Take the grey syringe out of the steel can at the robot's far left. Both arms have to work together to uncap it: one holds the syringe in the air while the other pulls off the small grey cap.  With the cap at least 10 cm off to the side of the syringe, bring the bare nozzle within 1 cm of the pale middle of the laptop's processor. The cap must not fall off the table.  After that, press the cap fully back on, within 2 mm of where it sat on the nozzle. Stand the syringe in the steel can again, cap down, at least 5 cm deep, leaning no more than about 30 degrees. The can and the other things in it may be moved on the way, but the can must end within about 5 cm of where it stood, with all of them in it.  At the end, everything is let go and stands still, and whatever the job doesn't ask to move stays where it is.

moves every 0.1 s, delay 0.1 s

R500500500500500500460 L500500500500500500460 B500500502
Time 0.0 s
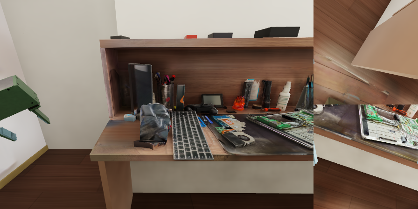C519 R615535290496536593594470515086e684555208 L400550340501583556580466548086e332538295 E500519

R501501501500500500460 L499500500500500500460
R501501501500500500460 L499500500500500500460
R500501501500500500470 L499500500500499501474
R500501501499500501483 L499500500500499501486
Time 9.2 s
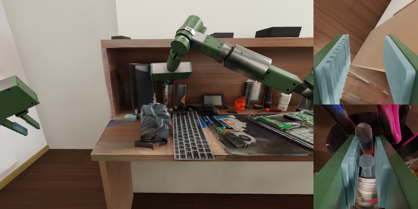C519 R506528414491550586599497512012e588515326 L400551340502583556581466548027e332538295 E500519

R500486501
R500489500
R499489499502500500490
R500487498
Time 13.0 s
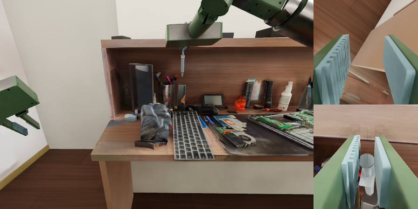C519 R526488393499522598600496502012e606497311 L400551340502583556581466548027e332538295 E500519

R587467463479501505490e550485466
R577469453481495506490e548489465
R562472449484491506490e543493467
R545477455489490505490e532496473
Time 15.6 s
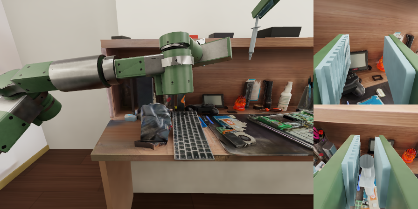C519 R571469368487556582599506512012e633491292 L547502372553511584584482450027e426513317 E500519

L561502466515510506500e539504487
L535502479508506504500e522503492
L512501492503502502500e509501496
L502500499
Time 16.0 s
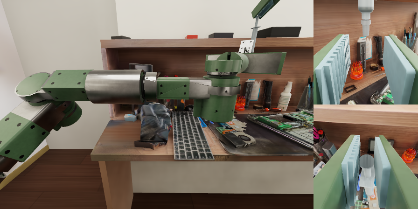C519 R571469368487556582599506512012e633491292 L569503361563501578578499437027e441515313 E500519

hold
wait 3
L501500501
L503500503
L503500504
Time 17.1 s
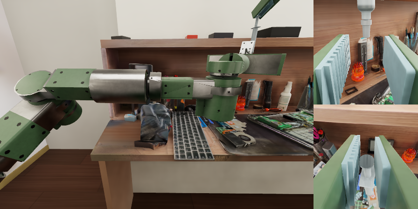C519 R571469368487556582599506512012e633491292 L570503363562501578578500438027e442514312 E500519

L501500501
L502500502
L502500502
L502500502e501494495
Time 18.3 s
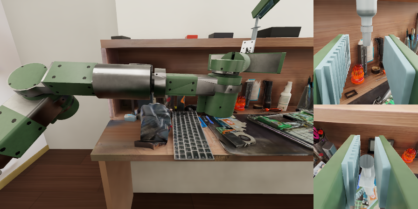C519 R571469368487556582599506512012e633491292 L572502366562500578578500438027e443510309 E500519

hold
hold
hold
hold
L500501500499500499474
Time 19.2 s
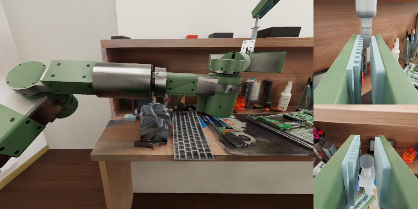C519 R571469368486556582599506512012e633491292 L572502366562500578578499438007e443509308 E500519

L500501500500500500495
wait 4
L500502500
L500504500
L500504500
L500504500
L500504500
L500504500e500496497
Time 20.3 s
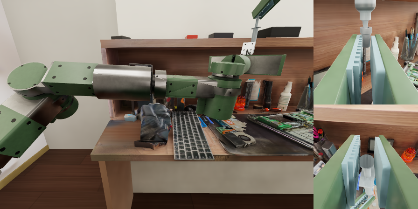C519 R571470367487556582599506512012e633491292 L573504366563500578578499437007e443510308 E500519

L500503500e500494496
L500501499
L500502500
L500503500
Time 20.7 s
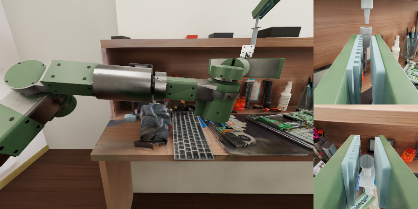C519 R571470367487556582599506512012e633491292 L572505366562500578578499438007e443509308 E500519

L500503500
L500503500
L500503500
L500503500e500496497
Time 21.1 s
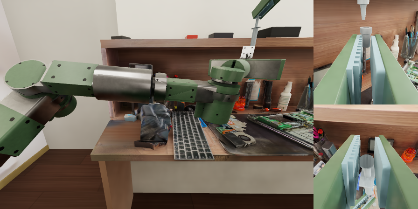C519 R571470367487556582599506512012e633491292 L573506365563500578578499437007e443509308 E500519

L500503500e500495496
hold
L500502500
L500502500
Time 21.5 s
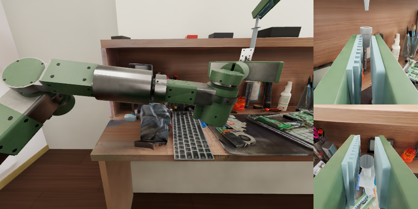C519 R571470367487556582599506512012e633491292 L572507366562500578578499438007e443508307 E500519

hold
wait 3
R507503501e506504499
R525511506501499500490e523513497
R547523511e543527493
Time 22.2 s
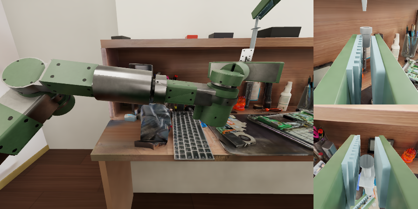C519 R574471368486556582599505514012e639494291 L572507366562500578578499438007e443508307 E500519

R566535512500498501490e557539487
R575546508e564548478
R577555503500499501490e563554470
R571559497e557555465
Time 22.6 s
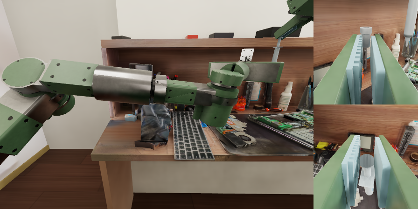C519 R600486373484555582599505516012e658508286 L573507366562500578578499438007e443508307 E500519

R560556493500499500490e545550464
R544545491e532539468
R526529493e518523480
R510512497e506509492
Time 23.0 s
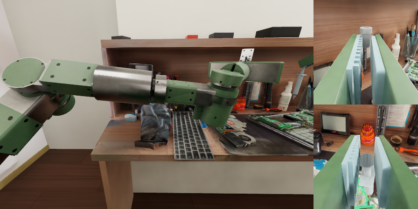C519 R623508370483555582598505517012e676527273 L573507365562500578578499438007e443508307 E500519

R502502499
hold
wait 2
R520510516499503501490e502506500
R567534547499510502490e508520497
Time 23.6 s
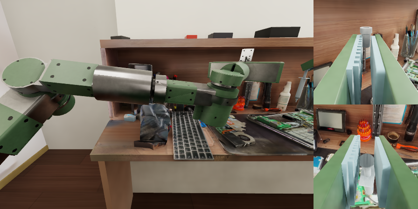C519 R624509372483555582598506517012e678530272 L573507366562500578578499438007e443508307 E500519

R607559562499516500490e512530493
R595556544498515498490e510525492
R544528516499507499490e504511496
R508506503
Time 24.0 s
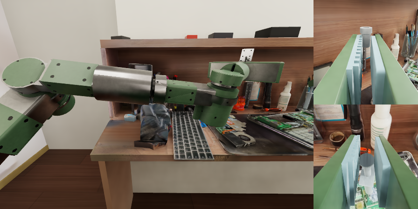C519 R659528392499556583600505498012e681538270 L573507366562500578578499438007e443508307 E500519

hold
hold
hold
R500501499
R500502499
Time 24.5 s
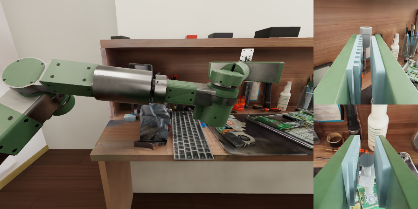C519 R659528392499556583600505498012e681538270 L573507366562500578578499438007e443508307 E500519

R501503500
R500503500
R500503499
R500503499
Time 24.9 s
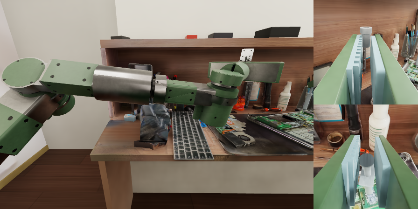C519 R658528392498555583600505499012e682539269 L573507366562500578578499438007e443508307 E500519

R501503499
R500503499
R500503499
R500503500
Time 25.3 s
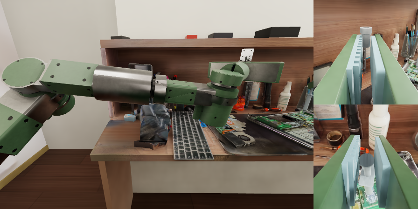C519 R659529391498555583600504499012e682539269 L573507366562500578578499438007e443508307 E500519

R501504500
R500503499
hold
hold
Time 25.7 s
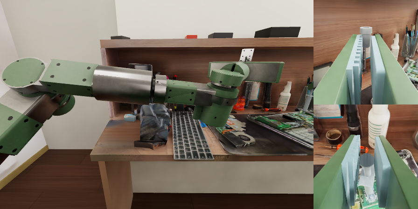C519 R659530391498555583600504499012e682539269 L573507366562500578578499438007e443508307 E500519

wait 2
R494494502e498496505
R478476506500499501490e491486517
R455452509501497502490e482472531
R432432508502495502490e471459540
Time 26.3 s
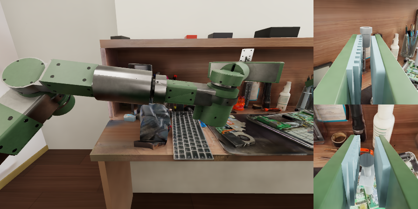C519 R650521393496556583600507500012e677532275 L573507366562500578578499438007e443508307 E500519

R414420501502495501490e459448543
R401414490501495501490e448439540
R393416478501494500490e439436532
R392424467500494498490e434437522
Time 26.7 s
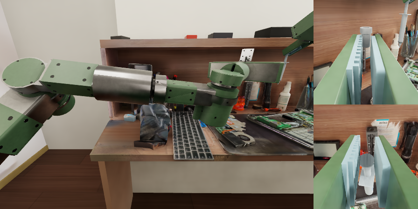C519 R611487388489555583599509507012e657511289 L573507366562500578578499438007e443508307 E500519

R399437459499496498490e433443512
R412452458499497498490e439453504
R434468464500497497490e453466499
R461483477e471481498
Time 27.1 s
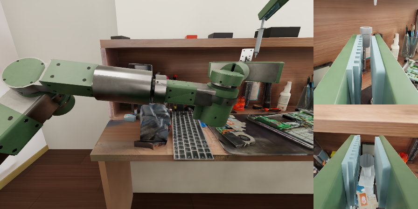C519 R577468372486556582599507512012e636492293 L572507366562500578578499438007e443508307 E500519

R485494491e488492499
R497499498
hold
hold
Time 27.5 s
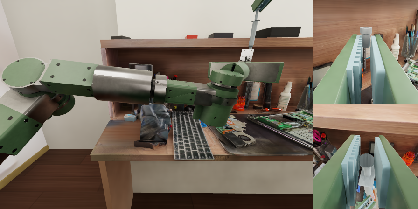C519 R571465368486556582599505513012e631489292 L573507366562500578578499438007e443508307 E500519

hold
R500506500e503502501
R500518500e511509503
R501521500e513510503
R501512501e506505502
R500503500
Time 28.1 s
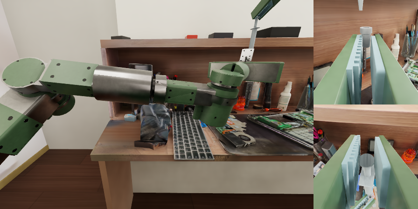C519 R571470368487556582599505513012e634491293 L573507366562500578578499438007e443508307 E500519

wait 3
R501501500
R502501499
R502502498
R501502499
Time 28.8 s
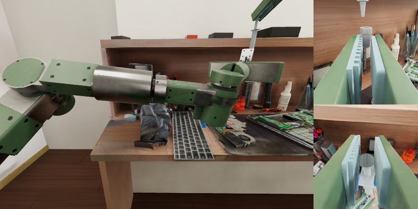C519 R571471368487556582599505513012e634492293 L573507366562500578578499438007e443508307 E500519

hold
R500502500
R500502500
R501502500
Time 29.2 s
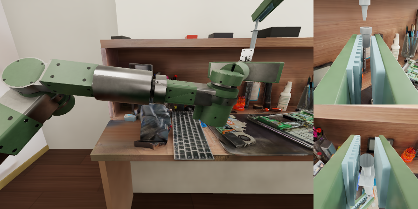C519 R572472367487556582599505513012e635492293 L573507366562500578578499438007e443508307 E500519

hold
hold
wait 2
R499501499
R499501498
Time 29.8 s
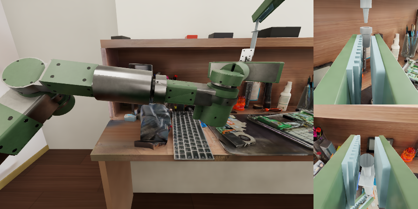C519 R572472367487556582599505513012e635492293 L573507366562500578578499438007e443508307 E500519

R500502499
R500503500
R500503500
R500503500
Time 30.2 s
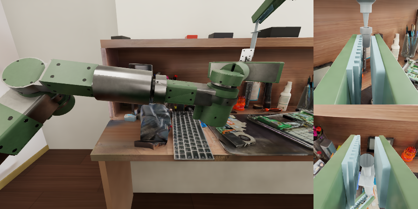C519 R571473367487556582599505513012e636492293 L573507366562500578578499438007e443508307 E500519

hold
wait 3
R500501500
R500502500
R500503500
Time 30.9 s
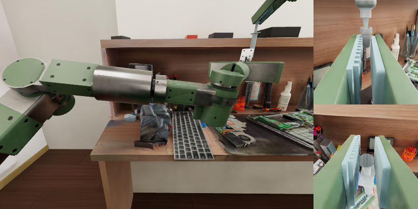C519 R571473367487556582599505513012e636493293 L573507366562500578578499438007e443508307 E500519

R500503500
R500503500
R500503500
R500503500
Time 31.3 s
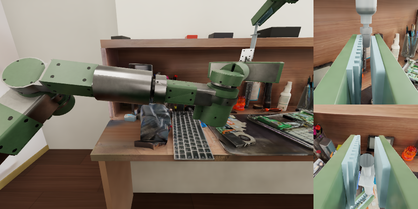C519 R571474367487556582599505513012e637493293 L573507366562500578578499438007e443508307 E500519

R500503499
R500502499
R500501500
hold
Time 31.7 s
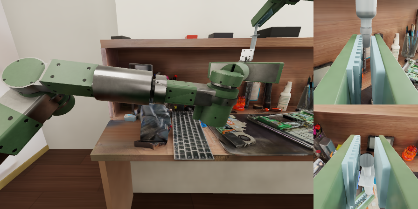C519 R571475367487556582599505513012e637494293 L573508366562500578578499438007e443508307 E500519

hold
hold
L500500500500500500525
L500500500500500500525
L500500500500500500513
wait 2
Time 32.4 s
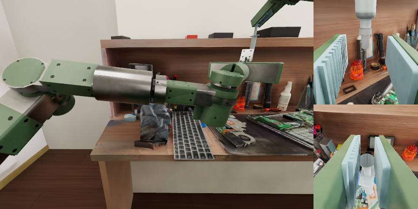C519 R571475367486556582599506513012e637494293 L573508366562500578578499438031e443508308 E500519

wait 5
L497500499e498500501
L489500497497500499500e490500505
L477499494494499498500e480499510
L465497491492499498500e469499514
L455494486491500498500e459500517
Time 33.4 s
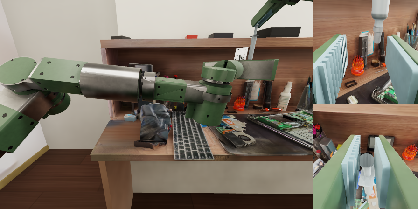C519 R571475367486556582599506513012e637494293 L566507363562504578578494438031e436508310 E500519

L444490481490501498500e451503518
L434488476491501498500e444505518
L424486471493501498500e439509516
L416485467495501499500e435513514
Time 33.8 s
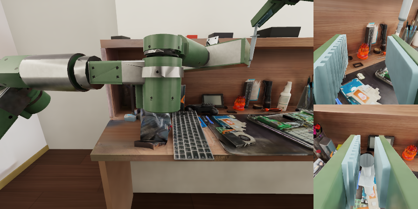C519 R571475367486556582599506513012e637494293 L537502351564513576577484438031e412510317 E500519

L409487466498501499500e433516510
L405491466501501499500e432520506
L403495467504500500500e434523502
L405501469506498501500e439524498
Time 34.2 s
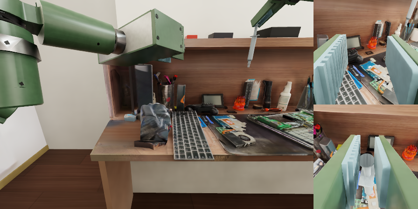C519 R571475367486556582599506513012e637494293 L503498336565512575576483437031e388516319 E500519

L411507472508496502500e444523494
L419511476509495502500e450522492
L430513481509494502500e457521491
L444513485508495502500e466518491
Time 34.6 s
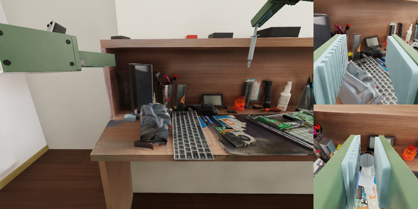C519 R571475367486556582599506513012e637494293 L468501323560505580580493440031e365525317 E500519

L460510489506496502500e476514493
L477507495504497501500e487507495
L491503499e495503498
L498501500
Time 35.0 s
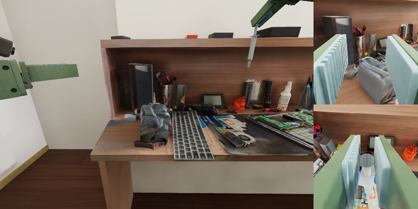C519 R571475367486556582599506513012e637494293 L453505319556500583583500444031e356531314 E500519

hold
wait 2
R496503506501502500490e497500503
R484509523505504499490e490503512
R467516541511506498490e481507523
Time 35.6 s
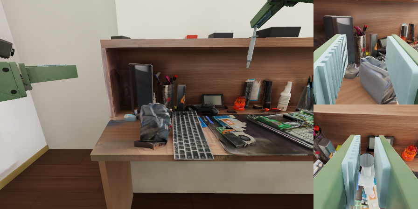C519 R570476369488554583599506510012e636494295 L453505319556500583583500444031e356531314 E500519

R447522550517505498490e473511532
R430527549520500498490e468516536
R417530540521495499490e466519537
R409532525520490501490e465521535
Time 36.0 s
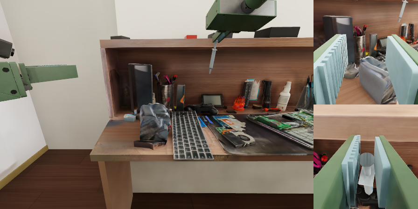C519 R546485388492531595600503507012e625499307 L453505319556500583583500444031e356531314 E500519

R411531509517486501490e469522530
R427527498513486501490e476519522
R455518495507490501490e486512513
R483507498502496500490e495505505
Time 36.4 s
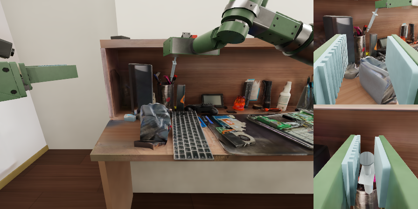C519 R512497390474509596597503526012e613506318 L453505319556500583583500444031e356531314 E500519

R497501500
hold
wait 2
R499499506500500500505
R498499512
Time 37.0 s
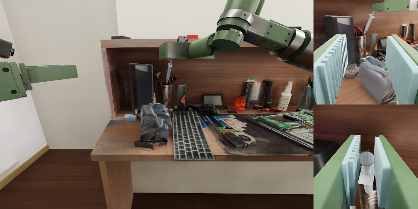C519 R510498391472508596596503527012e612508319 L453505319556500583583500444031e356531314 E500519

R497500514499500500500
R497500513498500500500
R497502513496501499500
R497505513495500499500
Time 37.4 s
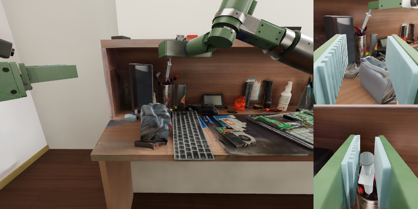C519 R510497397474511596596503526013e610509320 L453505319556500583583500444031e356531314 E500519

R496506512495500499500
R497505510496500500500
R497507507496500500500
R498511507496500499500
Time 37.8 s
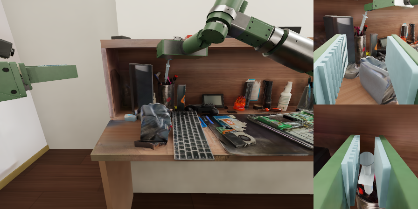C519 R508499401474517595596504526013e607509321 L453505319556500583583500444031e356531314 E500519

R498513508496500499500
R499511507497500499500
R498511506497500499500
R498512506496500499500
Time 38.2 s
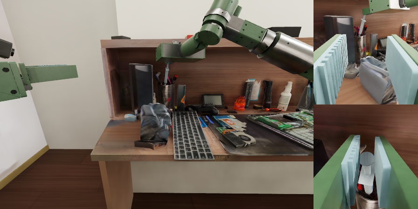C519 R507504404474522594597504526013e605511322 L453505319556500583583500444031e356531314 E500519

R498513507496500500500
R499510505
R499510506495500498500
R497510508491500497500
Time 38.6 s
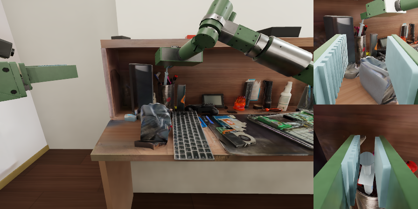C519 R507509407474528592597503526013e603512323 L453505319556500583583500444031e356531314 E500519

R497511509490501498500
R497508506494500499500
R496508505494500496500
R496509505492501493500
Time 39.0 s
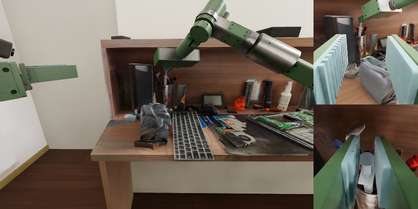C519 R506512410476538589597502525013e599512324 L453505319556500583583500444031e356531314 E500519

R495509504492501494500
R497505502495501497500
R498505503495501496500
R498507503494500495500
